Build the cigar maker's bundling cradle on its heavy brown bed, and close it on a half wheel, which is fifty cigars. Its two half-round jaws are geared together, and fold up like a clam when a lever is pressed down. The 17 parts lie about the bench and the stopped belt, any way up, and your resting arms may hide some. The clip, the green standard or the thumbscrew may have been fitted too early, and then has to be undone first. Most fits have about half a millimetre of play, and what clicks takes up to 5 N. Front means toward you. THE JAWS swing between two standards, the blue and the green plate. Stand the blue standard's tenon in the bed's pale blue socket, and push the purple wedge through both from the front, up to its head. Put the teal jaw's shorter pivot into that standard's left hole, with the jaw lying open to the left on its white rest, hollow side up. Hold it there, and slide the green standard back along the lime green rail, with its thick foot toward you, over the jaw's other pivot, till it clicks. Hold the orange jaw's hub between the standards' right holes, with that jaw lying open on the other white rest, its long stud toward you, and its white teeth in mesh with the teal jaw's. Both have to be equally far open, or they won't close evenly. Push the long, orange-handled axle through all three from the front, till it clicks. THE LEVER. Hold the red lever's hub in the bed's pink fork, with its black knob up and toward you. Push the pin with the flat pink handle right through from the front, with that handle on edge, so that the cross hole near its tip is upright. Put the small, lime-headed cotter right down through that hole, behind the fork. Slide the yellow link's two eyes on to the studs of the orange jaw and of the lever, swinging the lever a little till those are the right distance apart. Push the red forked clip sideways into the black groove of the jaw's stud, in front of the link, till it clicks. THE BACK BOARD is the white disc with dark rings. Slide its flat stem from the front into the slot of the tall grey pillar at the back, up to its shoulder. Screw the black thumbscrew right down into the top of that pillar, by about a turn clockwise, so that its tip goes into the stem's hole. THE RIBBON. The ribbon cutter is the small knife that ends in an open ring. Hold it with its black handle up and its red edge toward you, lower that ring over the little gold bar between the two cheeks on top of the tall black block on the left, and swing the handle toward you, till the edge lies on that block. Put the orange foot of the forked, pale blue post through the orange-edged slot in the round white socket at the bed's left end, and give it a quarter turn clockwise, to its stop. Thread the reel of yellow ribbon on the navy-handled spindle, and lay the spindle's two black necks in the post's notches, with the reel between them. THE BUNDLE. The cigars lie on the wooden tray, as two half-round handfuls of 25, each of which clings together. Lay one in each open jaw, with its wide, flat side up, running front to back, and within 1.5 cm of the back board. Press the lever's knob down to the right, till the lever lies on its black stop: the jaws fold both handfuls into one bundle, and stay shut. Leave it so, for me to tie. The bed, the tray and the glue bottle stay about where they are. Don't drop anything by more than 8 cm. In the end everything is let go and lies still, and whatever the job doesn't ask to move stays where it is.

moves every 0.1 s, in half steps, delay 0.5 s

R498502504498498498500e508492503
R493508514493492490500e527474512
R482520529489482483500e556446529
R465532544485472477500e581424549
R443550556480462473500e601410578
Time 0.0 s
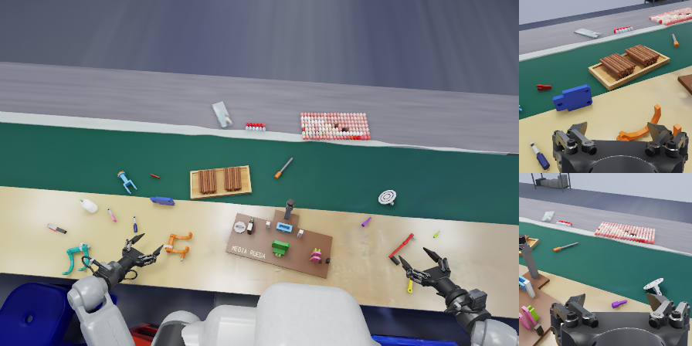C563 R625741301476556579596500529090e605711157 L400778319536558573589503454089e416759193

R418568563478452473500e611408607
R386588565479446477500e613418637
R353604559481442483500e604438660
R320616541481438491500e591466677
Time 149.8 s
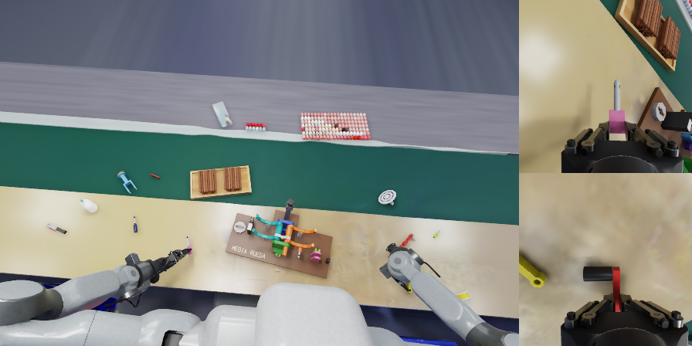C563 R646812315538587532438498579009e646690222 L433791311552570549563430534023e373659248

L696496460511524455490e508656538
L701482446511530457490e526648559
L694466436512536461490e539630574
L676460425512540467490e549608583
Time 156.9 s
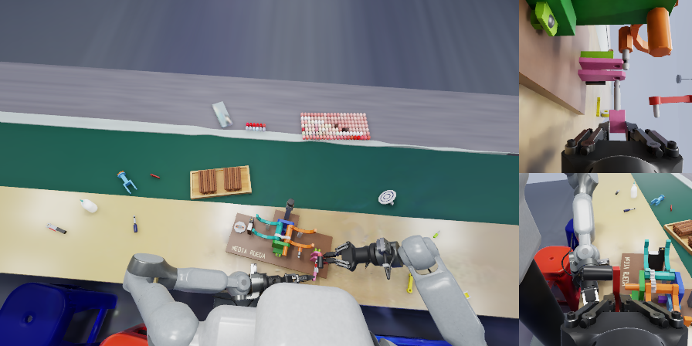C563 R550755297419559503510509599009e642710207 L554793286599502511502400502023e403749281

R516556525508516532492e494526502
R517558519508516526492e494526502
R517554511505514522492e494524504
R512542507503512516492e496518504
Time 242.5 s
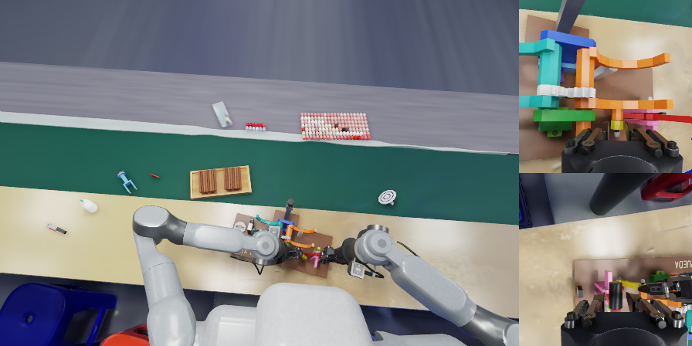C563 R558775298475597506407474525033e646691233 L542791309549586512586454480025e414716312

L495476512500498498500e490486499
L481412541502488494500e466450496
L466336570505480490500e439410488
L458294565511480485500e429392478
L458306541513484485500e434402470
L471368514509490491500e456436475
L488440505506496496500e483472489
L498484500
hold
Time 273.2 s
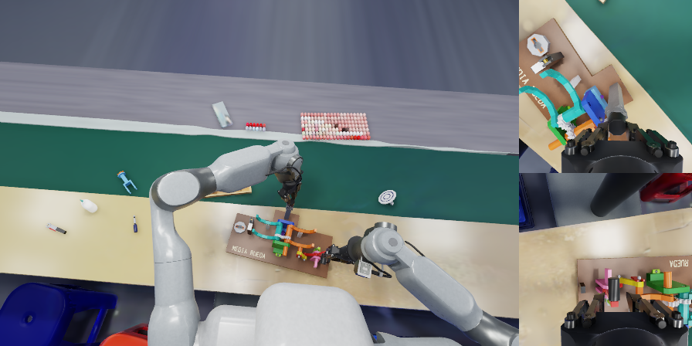C563 R561767298475597506407474525033e646692230 L531764351515598484568502573026e443666320

L500500500500462500490
L500500500500462498490
L500500498500462498490
L500500498500462500490e519436481
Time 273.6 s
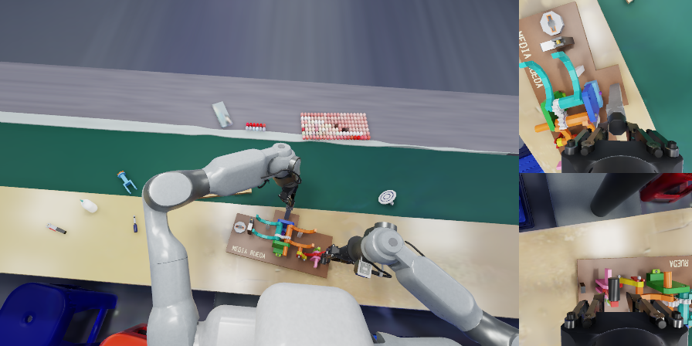C563 R561767298475597506407474525033e646692230 L531764351519598489545501589026e438666319

L500500500502464502490e538410474
L498500502502466502490
L498500500502464502490
L500500500502462502490e537444476
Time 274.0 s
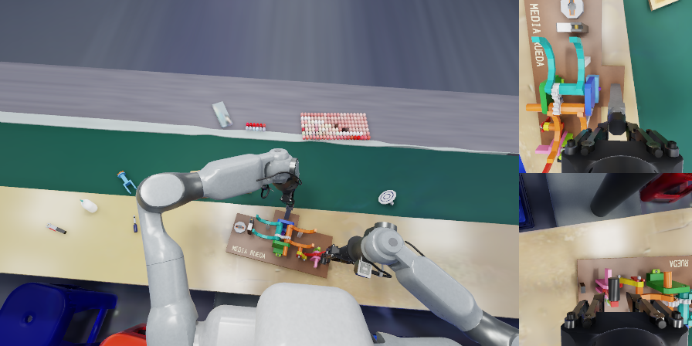C563 R561767298475597506407474525033e646692230 L531764351522597495517502598025e435666318

L500500500502464502490
L500500500500464500490
L500500500500464500490e529466482
L500500500500464500490e537462480
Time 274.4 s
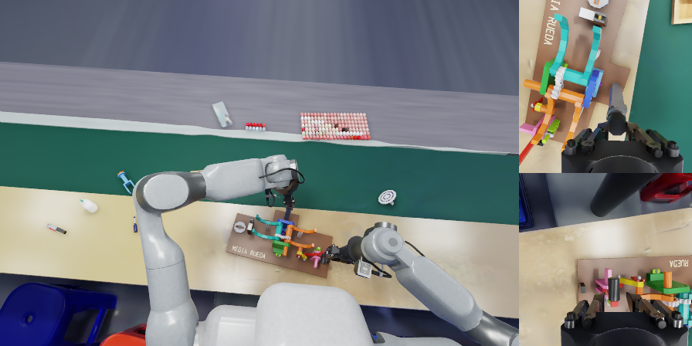C563 R561767298475597506407474525033e646692230 L531764351522597501489502599025e439654314

L500500500502462500490
L500500500502462500490
L500500500500464502490
L500500500500464500490
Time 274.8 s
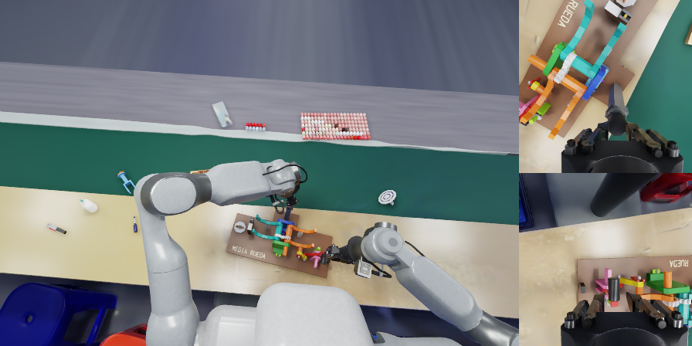C563 R561767298475597506407474525033e646692230 L531763351521598507462502592025e444647311

L500500500500462500490e504506504
L500500500500462500490e497516512
L502500500500462500490
L502500500500462500490
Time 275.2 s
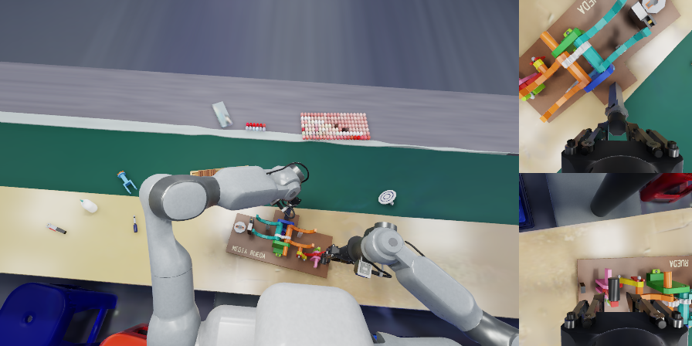C563 R561767298475597506407474525033e646692230 L530763351518598513437502578025e450641308

L502500500500462500490e501520514
L500500500500462500490e489532523
L502500500500462498490
L502500500500462500490
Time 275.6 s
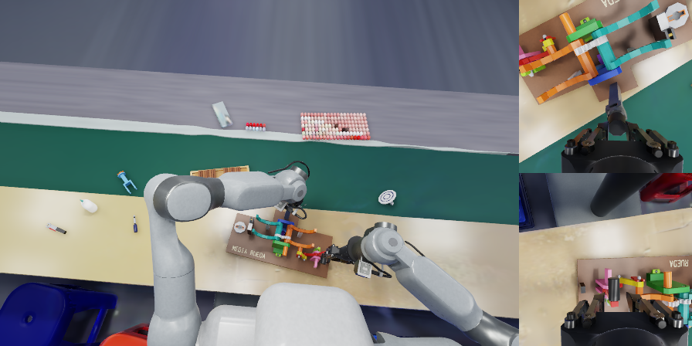C563 R561767298475597506407474525033e646692230 L530763351514598517418502557025e453641308

L502500500500462500490e499532520
L502500500500462500490e490546529
L504502500498462498490
L502500500498462500490
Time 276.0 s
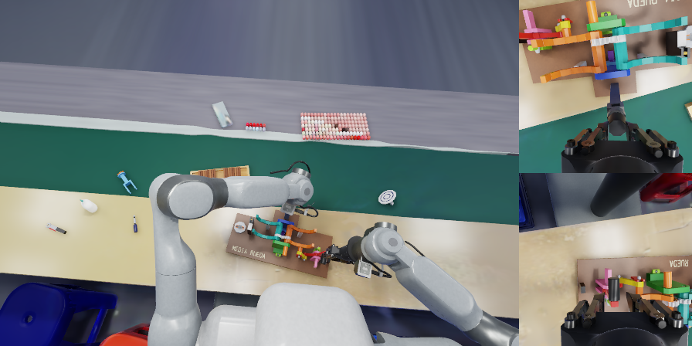C563 R561767298475597506407474525033e646692230 L530763351509598520405502532025e454644310

L502500502500462500490e503538520
L502502502500478500490e493536518
L504502500498492498490
hold
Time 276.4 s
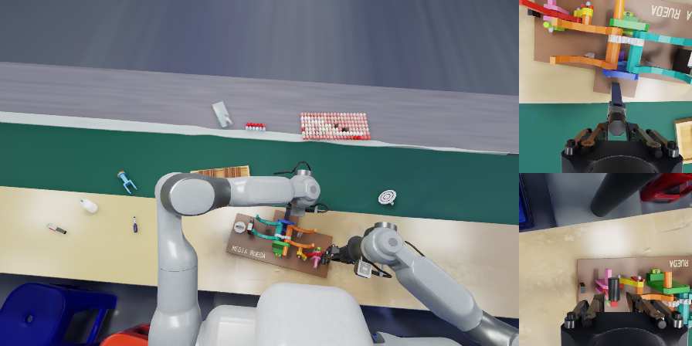C563 R561767298475597506407474525033e646692230 L530763351502597522400501505025e454649313

hold
hold
hold
L502502500500500498521
